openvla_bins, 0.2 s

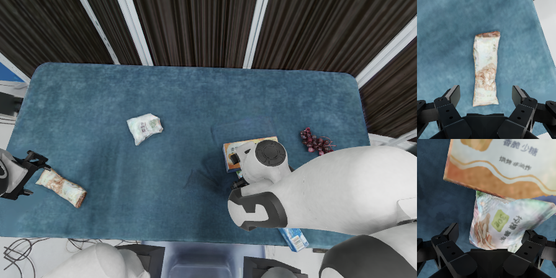R 143 154 847, 1 37 93, 89 -42 16, 85. L -529 127 741, 1 37 93, -46 82 -32, 74. Camera 868, -1 -37 -93

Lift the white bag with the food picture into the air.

128 128 128 128 128 128 254 128 128 129 128 128 128 223
